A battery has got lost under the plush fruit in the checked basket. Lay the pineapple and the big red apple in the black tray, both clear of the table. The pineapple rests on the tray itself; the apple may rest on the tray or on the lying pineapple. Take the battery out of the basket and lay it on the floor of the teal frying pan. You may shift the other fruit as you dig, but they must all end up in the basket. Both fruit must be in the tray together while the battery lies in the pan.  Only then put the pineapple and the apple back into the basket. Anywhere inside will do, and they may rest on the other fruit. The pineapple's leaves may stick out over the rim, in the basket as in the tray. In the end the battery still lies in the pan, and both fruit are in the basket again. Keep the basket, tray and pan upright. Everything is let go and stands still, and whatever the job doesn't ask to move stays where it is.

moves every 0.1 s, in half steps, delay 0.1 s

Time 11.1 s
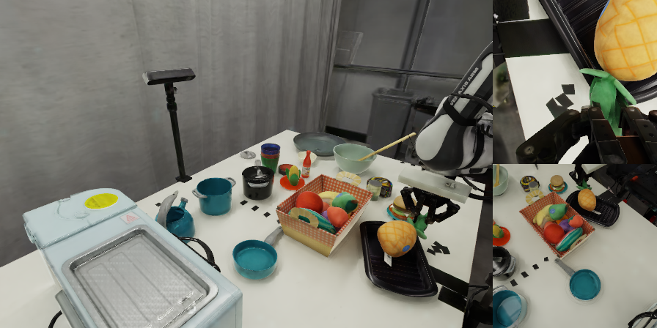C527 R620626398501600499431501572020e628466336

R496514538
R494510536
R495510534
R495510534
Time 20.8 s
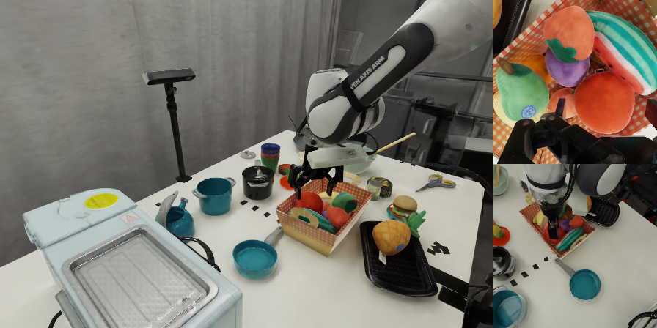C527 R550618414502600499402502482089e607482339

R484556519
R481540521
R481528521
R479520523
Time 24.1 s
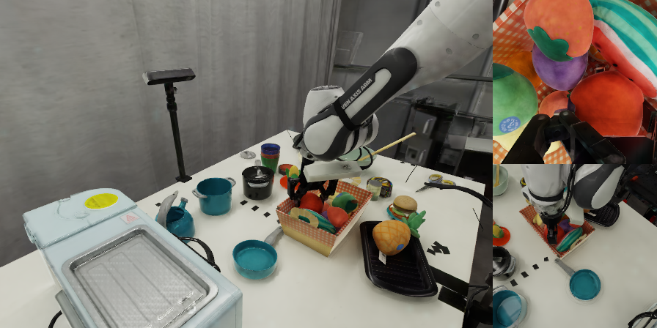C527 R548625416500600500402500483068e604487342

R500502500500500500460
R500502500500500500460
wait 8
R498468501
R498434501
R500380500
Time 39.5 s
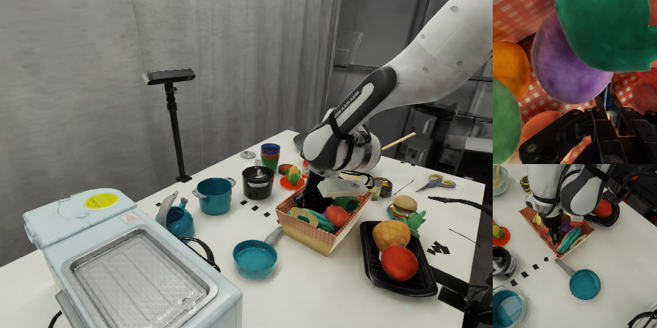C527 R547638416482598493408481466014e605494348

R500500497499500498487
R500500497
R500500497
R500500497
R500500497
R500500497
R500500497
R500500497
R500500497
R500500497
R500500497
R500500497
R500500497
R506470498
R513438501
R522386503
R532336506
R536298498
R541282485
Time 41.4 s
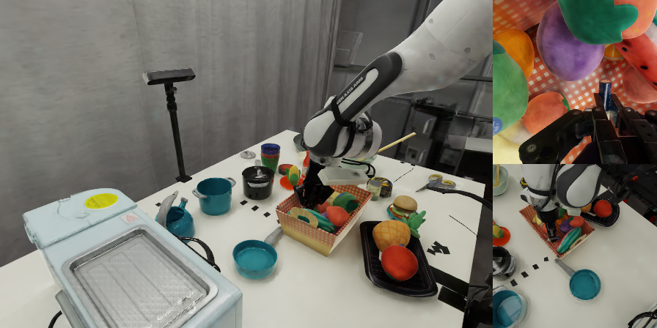C527 R547624420481598494408480465014e608487344

R509314448502482493490
R478352417505462489490
R436410386509444486490
R407456370511434485490
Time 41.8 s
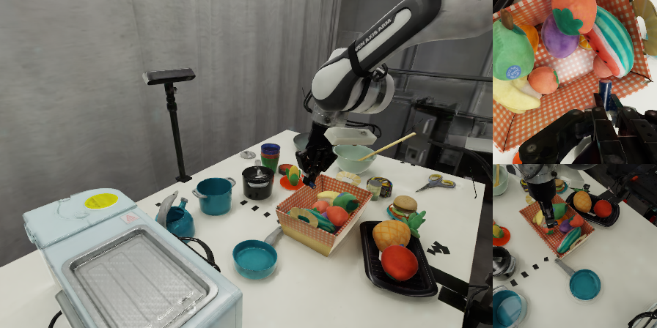C527 R542600414484599493414483452014e611476336

R390486367513428483490
R385498374514426485490
R388512391514422485490
R388526409514418485490
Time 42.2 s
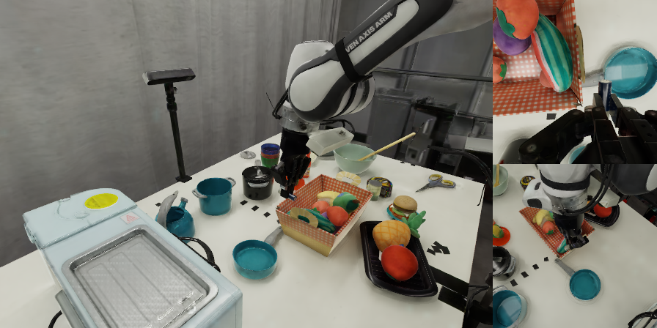C527 R522600391493600495437492423014e605476329

R408566436512436486490
R425600456510452490490
R457632485505472494490
R476650508506484498490
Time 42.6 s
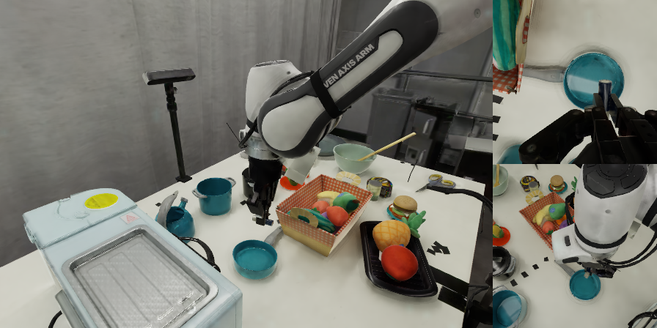C527 R509612378501600498460498408014e596484327

R488638524506492501490
R490618527505494504490
R487578527505496504490
R487548527505496504490
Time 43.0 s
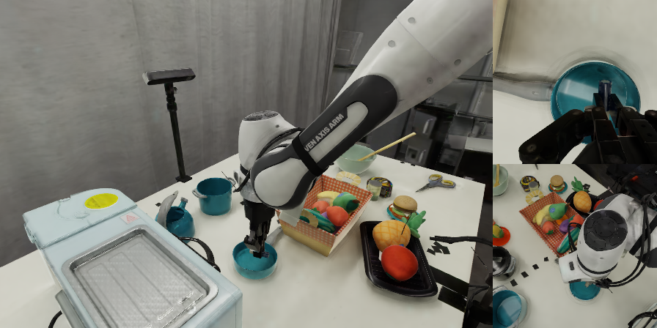C527 R509635378502600498462499408014e589497330

R486526525505496504490
R488516524505496504490
R491504522504496505490
R493496520504496505490
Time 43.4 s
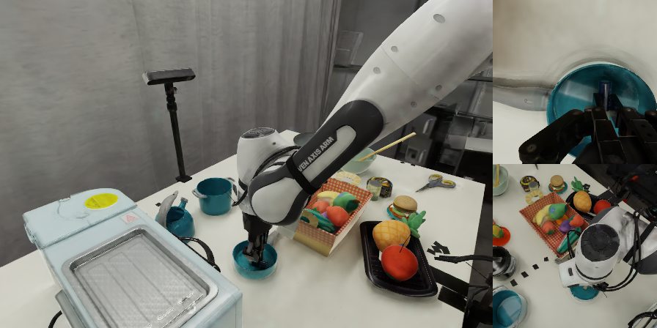C527 R508640379502600498462499407014e587502331

R496494518504496505490
R496494515504496505490
R496494515504496505490
R498494511
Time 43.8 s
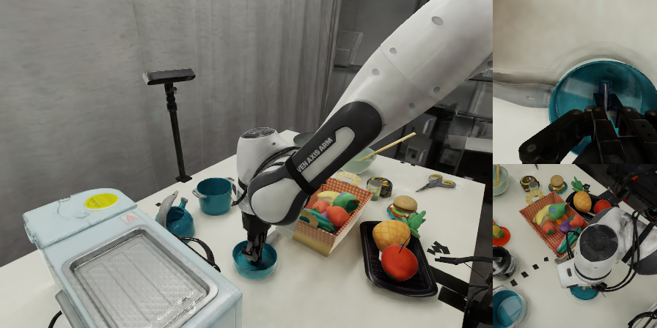C527 R508640380501600499463500407014e587502332

R499494506
R500494503
R500496497
R502496496
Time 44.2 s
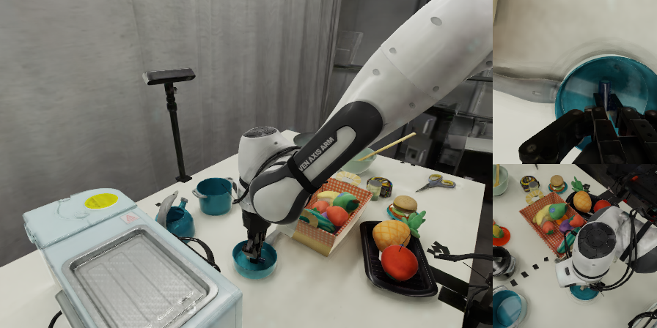C527 R508639382500600500464500407014e588502332

R502496496
R503496498
R503496498
R504496499
R504496499
R504496499
R504496499
R504496499
R504496499
R502496499
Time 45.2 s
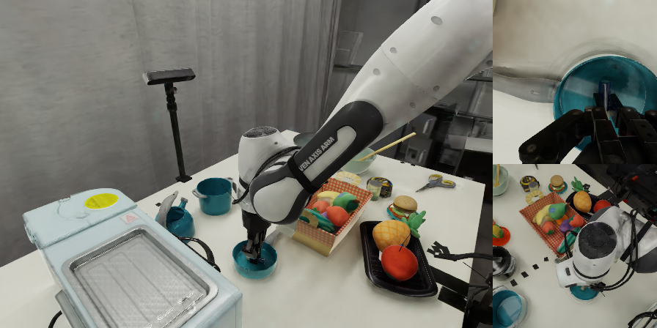C527 R507639381500600499464499407014e588502332

R502498499
hold
hold
hold
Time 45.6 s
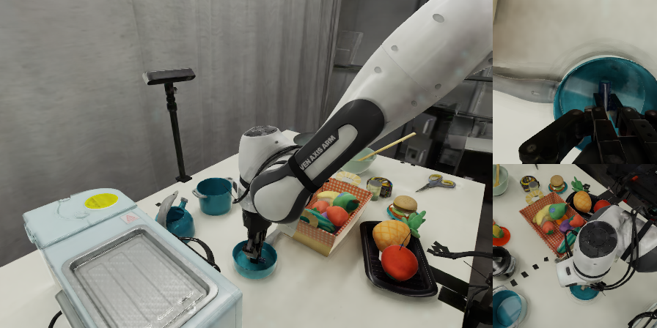C527 R508639381500600499464499407014e588502332

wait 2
R498500501502502499519
R498500501502502499519
R498500501502502499518
R498500501502502499510
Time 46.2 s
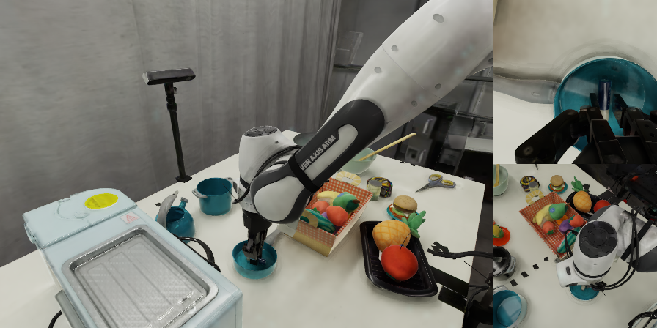C527 R508639381500600500464500407031e588502332

hold
hold
hold
hold
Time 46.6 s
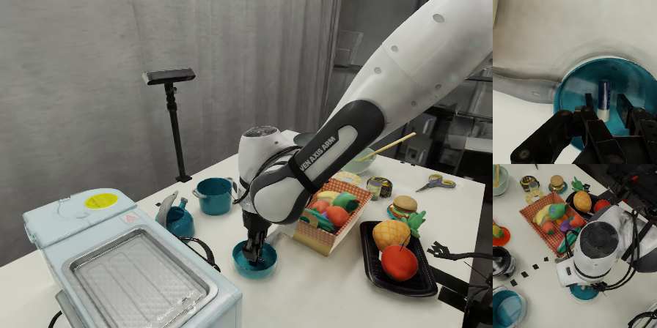C527 R508639381500600500464500407032e588502332

hold
hold
hold
R498470501
R498442501
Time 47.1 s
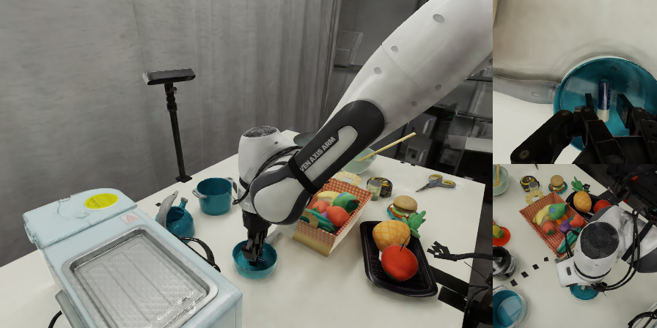C527 R508639381500600500463500407032e588500331

R503392500
R511354495
R541330488
R567322480496500495500
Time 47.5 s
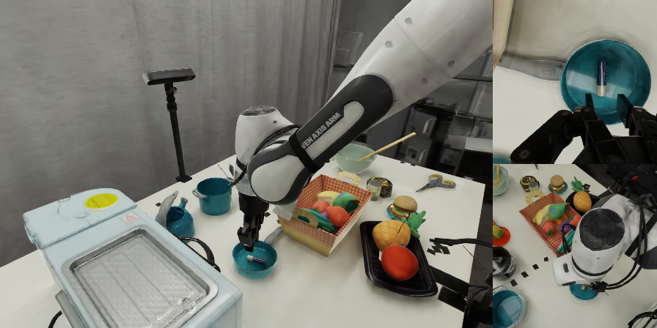C527 R505622383498600502463501407032e592492329

R613348471495520496540
R650374464494540495540
R682420458492554496540
R699454450493562498540
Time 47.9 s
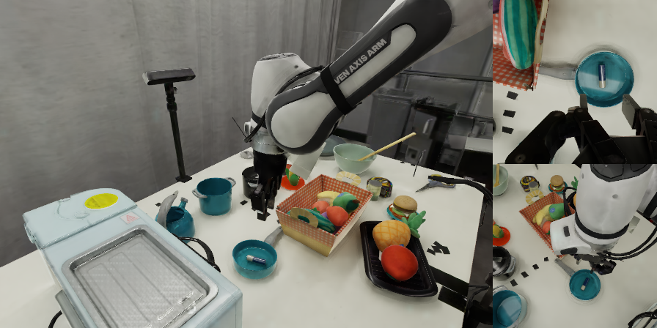C527 R519600383500600503450503414053e603475323

R701480446493562500535
R697492447495562504526
R693496448495562506517
R686494450498562507509
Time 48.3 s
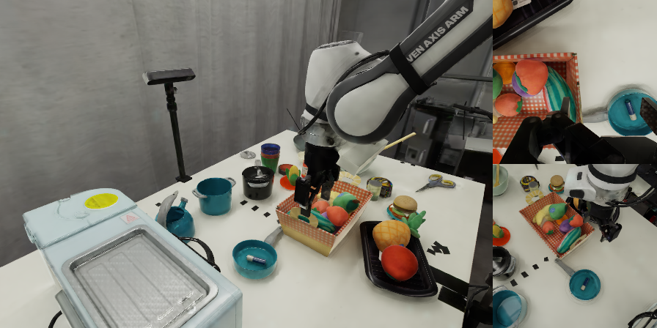C527 R548599379503600501425503434089e618462317

R683492452498562507500
R680488455499562508500
R674506459500564507500
R667522464500566507500
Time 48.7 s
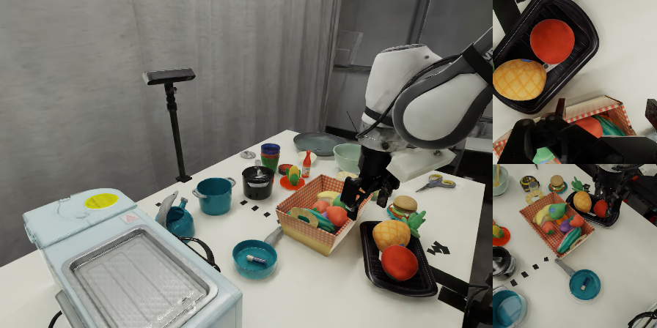C527 R575600375503600499408502462089e630455313

R629552470502546506500
R593576479502526503500
R549580486502512503500
R521578495501506502500
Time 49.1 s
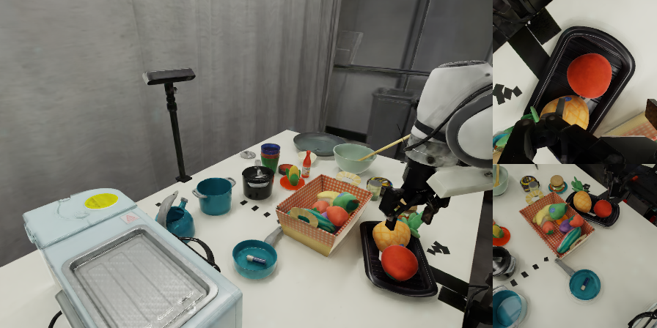C527 R593608370501600500402501481089e636454312

R505556504
R498538511
R497520512
R495510516
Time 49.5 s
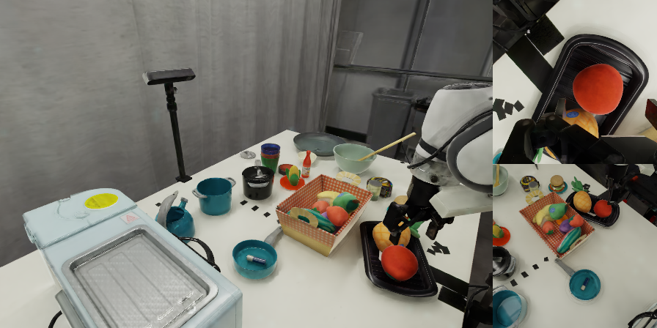C527 R595614369502600500401502483089e631455315

R492506516
R492506516
R495506514
R497506510
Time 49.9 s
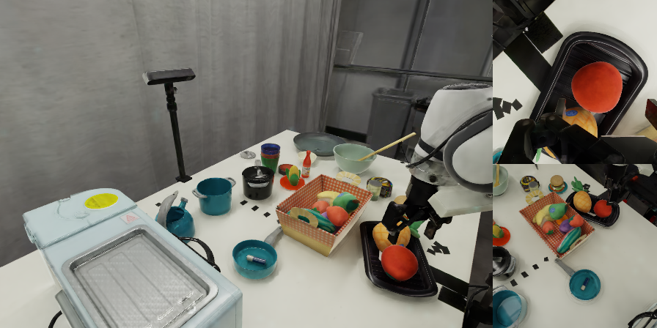C527 R594614370500600500402500482089e630456315

R499506506
R498504501
hold
hold
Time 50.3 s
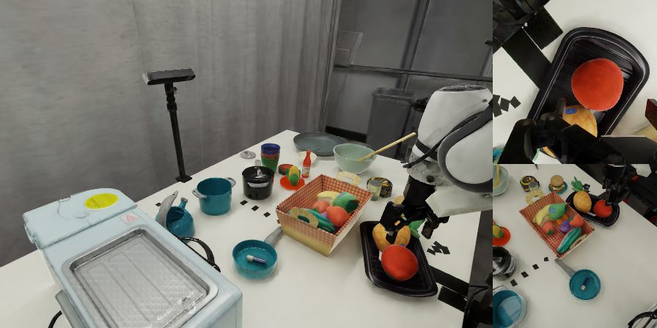C527 R594615371501600500402501481089e629456316

hold
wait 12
R500526500
R500556503
R501582502
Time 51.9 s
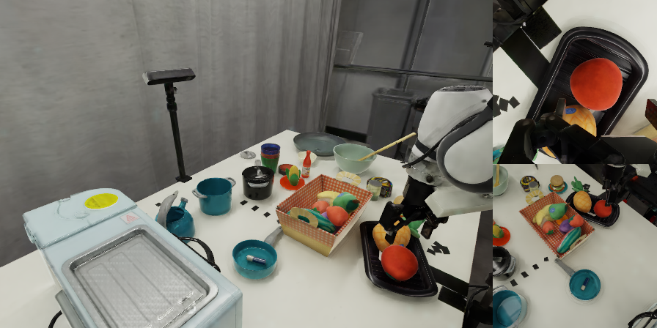C527 R593616371499600500402499482089e628458318

R504602502
R505600504
R502590506
R499576508
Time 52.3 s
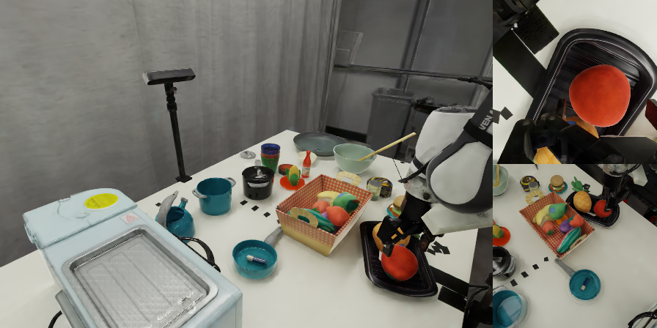C527 R594627370500600500402500482089e622463325

R496564508
R495546506
R495534506
R495522504
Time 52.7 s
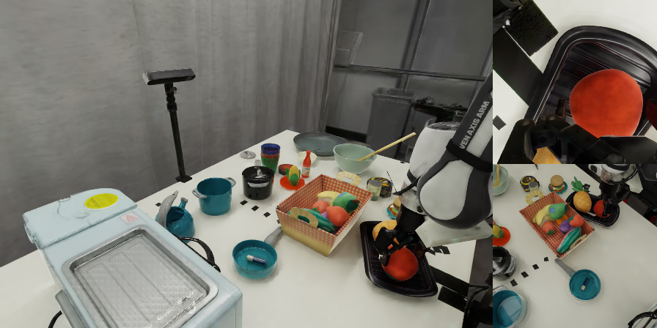C527 R594633371500600500402500482089e618467330

R495518504
R497514502
R498514501
R500514500
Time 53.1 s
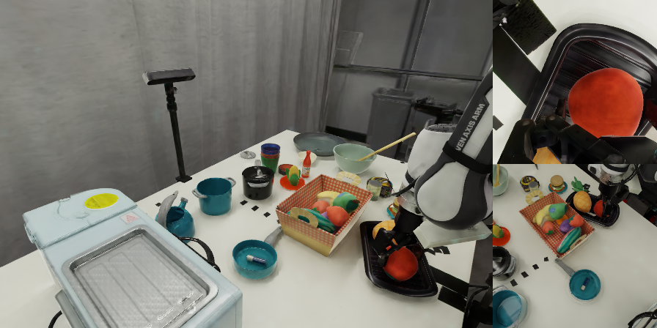C527 R594633371500600500402500482089e617468331

R500512500
R500508500
hold
hold
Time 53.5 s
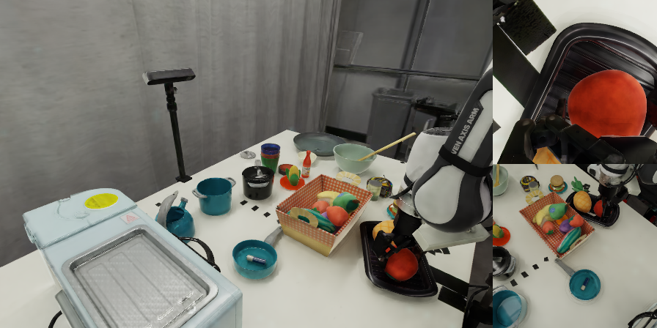C527 R594635371501600500402500481089e616469332

hold
hold
hold
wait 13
R502500496500500500460
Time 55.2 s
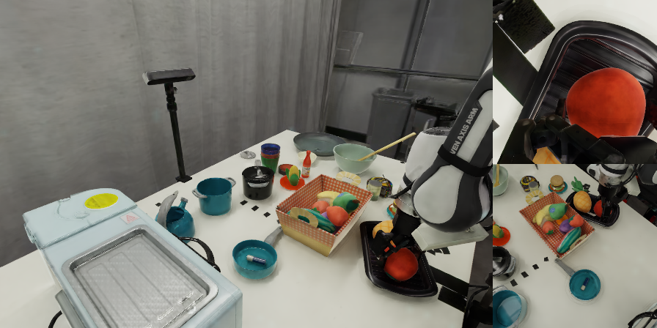C527 R593635372500600500402500481089e616469332

R502500496500500500460
R500500497500500500460
R502500499500500500460
R502500499500500500460
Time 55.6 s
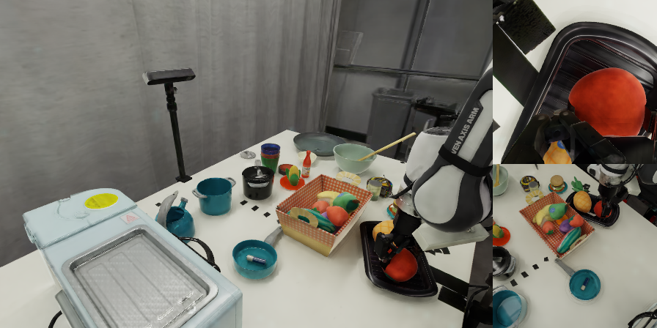C527 R594635371500600500402500481069e617469332

R500502500500500500460
R500502500500500500460
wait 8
R500468500
R500436500
R498380501
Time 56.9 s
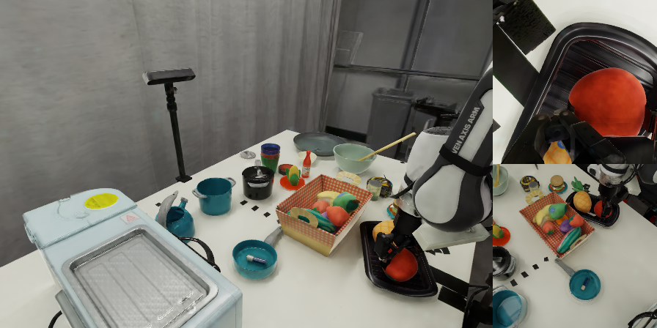C527 R594633372500600501402500482068e619467329

R496334498
R478304507
R461294514
R438324543496504501490
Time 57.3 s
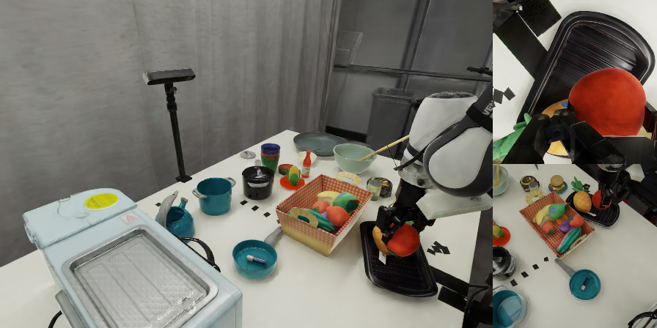C527 R590611376500600501402500480068e628458318

R418358575496506498490
R399414609496506495490
R387460633498504491490
R375498644497506490490
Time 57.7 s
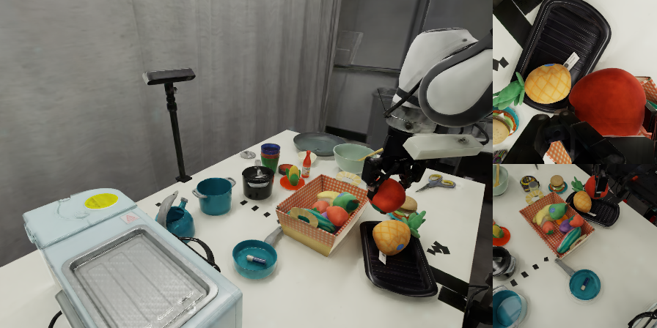C527 R577590388495600502402496480068e634454313

R367522650496504488490
R365558647495502489490
R369584646495502489490
R404630613495500489490
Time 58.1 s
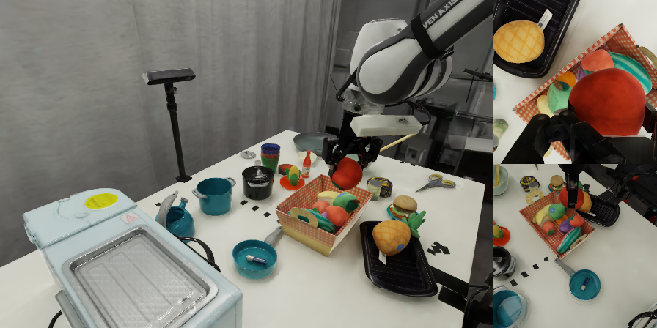C527 R559592407496600502402497483068e620464323

R434664583496500491490
R465670550494500492490
R478656534
R485618526
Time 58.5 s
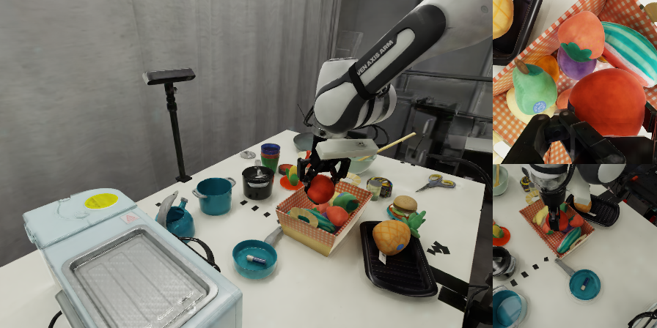C527 R553615414500600499401500483068e607478335

R485582523
R485554521
R485540516
R488528511
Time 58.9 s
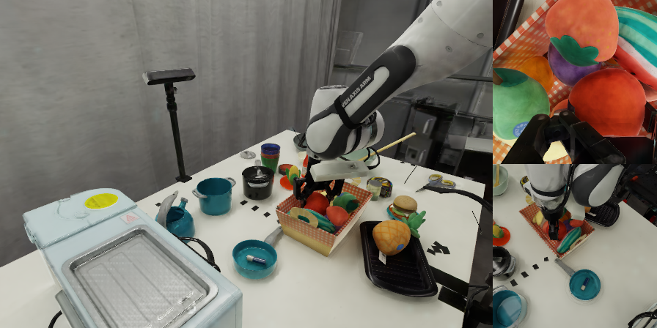C527 R552625416500600499401500483068e603486339

R491522512
R493514510
R493512510
R494510509
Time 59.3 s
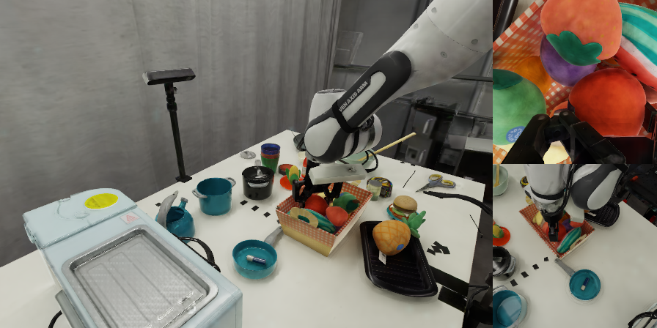C527 R551627416500600499401500483068e602488340

R494510509
R496510508
R496508505
R498504504
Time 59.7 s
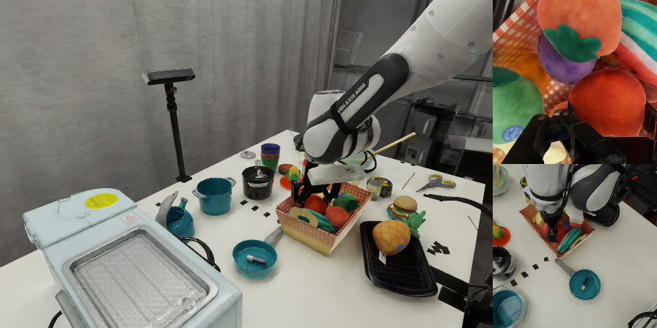C527 R551628417500600499401500483068e602489340

hold
hold
R502496499
R503496498
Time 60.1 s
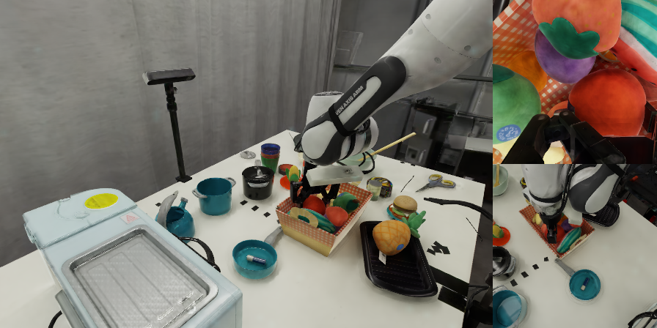C527 R550629418500600500401500483068e601490341

R503496498
R503496498
R503496498
R503496498
R503496498
R503496498
R503496498
R502496496
R502496496
R500496497
R500496497
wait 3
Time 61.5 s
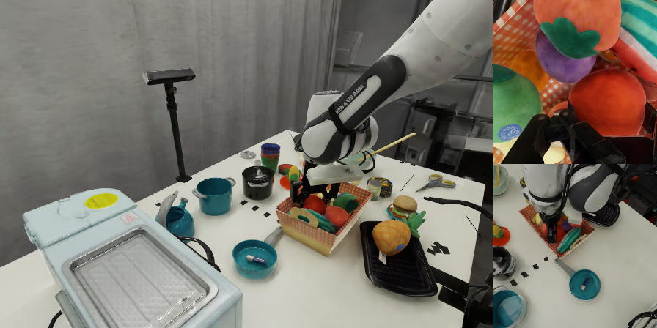C527 R550628417500600499401500483068e601490341

hold
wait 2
R502500499502500499520
R502500499502500499520
R502500499502500499520
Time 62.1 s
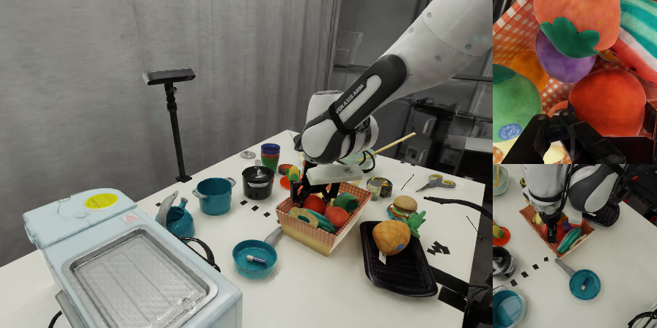C527 R550628417500600499401500483075e601489341

R502502499500500500513
hold
hold
hold
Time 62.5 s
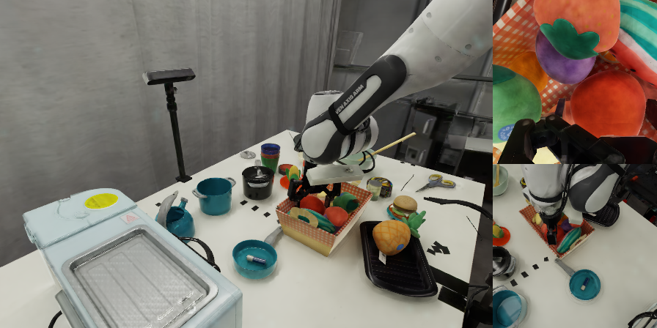C527 R551628417500600499402500483089e601489340

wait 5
R500470500
R500442500
R503394500
R506356495
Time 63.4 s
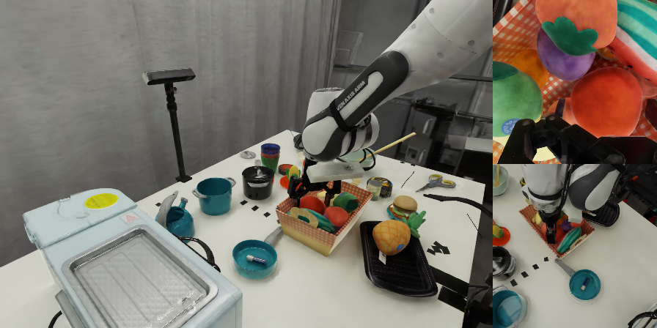C527 R550623418499600500401499483089e603486339

R538346484500510497500
R564350473500520497500
R612396457498542497472
R645438448498560497472
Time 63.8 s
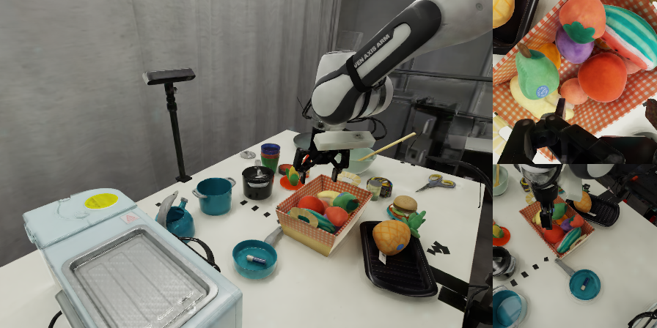C527 R556601418499600500400499491086e611474333

R668474441498568497475
R674494439500572497485
R667498444503572498494
R664496446504572499500
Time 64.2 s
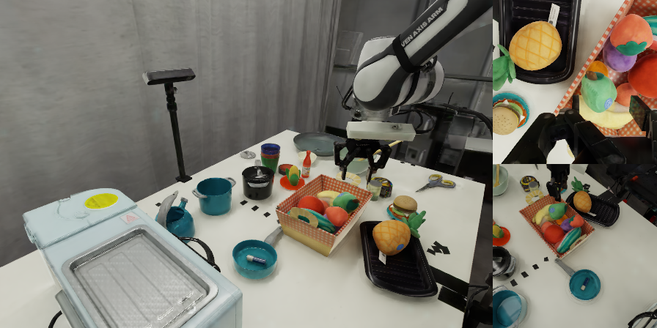C527 R583599411501600497403502526060e622463326

R658496451506570501500
R653494455507568502500
R633508462507564502500
R614520469507560502500
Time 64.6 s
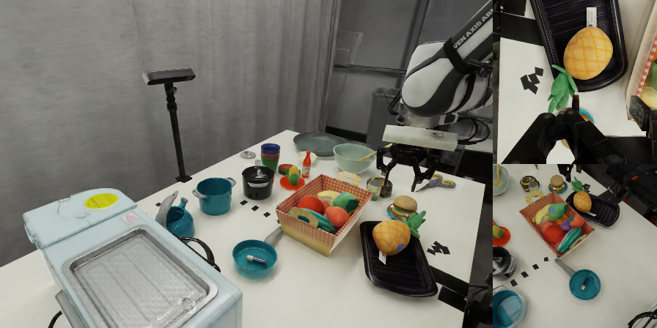C527 R608600404501600497418502557060e631458322

R573532484506542501500
R540540498507526500500
R513530511507514500500
R499520518507510500500
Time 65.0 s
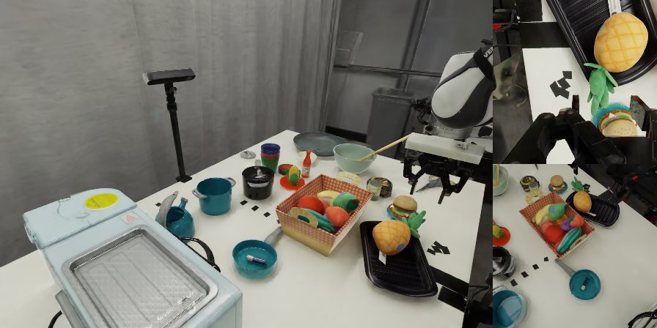C527 R619605399500600497428502569060e636456320

R495512524506506501500
R493508525506506501500
R495506526506506501500
R495506526506504501500
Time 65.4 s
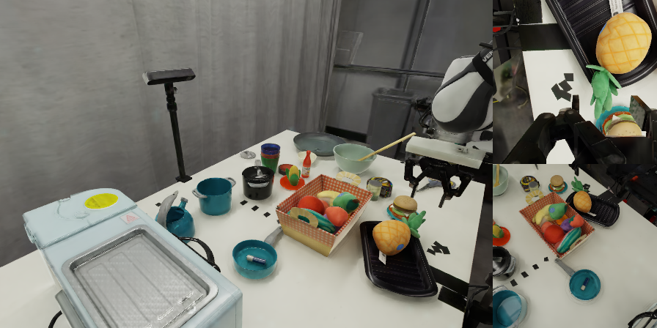C527 R618605399500600498429501570060e635457321

R497506522
R497504520
R498502514
R498500511
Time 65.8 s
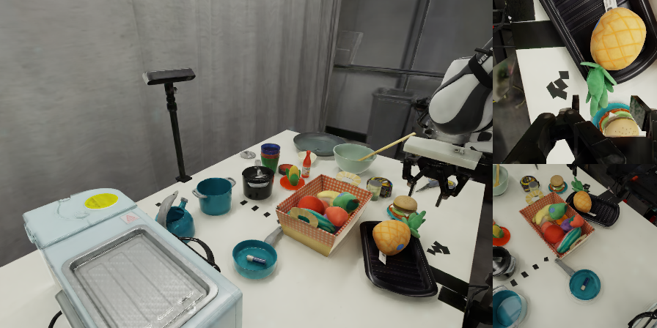C527 R618606401500600500430500571060e634457322

R499500506
hold
hold
R499498496
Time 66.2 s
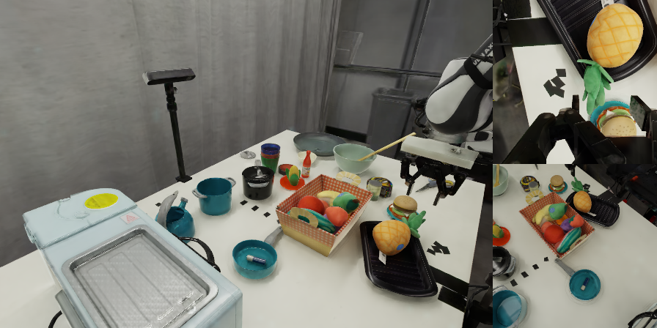C527 R618606402500600500430500571060e633458323

R499498496
R499498496
R499498496
R500498497
R500498497
R500498497
R500498497
R500498497
R500498497
R500498497
R502498496
R503526498500504500500
R504554499500506500500
R507584502500506497500
R513610511502506496500
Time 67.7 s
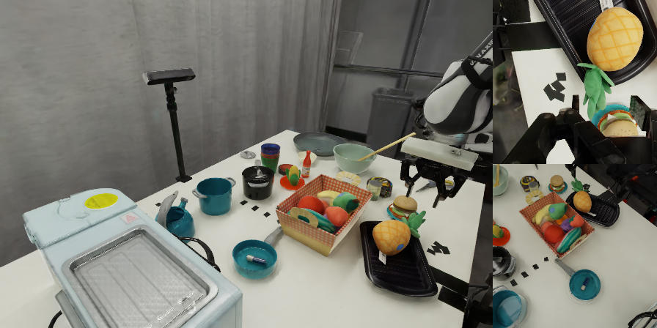C527 R617610401497600499432499573060e631460325

R512612513502504493500
R510604517502502493500
R505582521502500493500
R502564523
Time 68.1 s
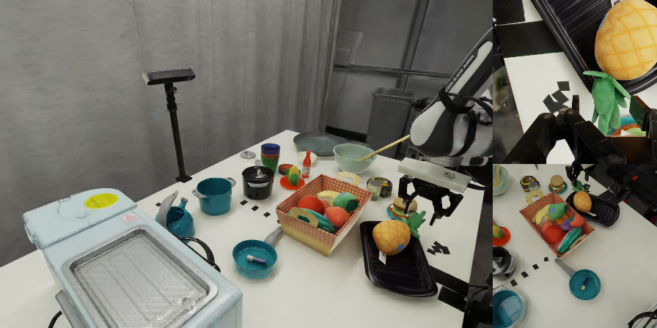C527 R619624400499600498433501574060e625465333

R499540523
R500524520
R499514518
R499510516
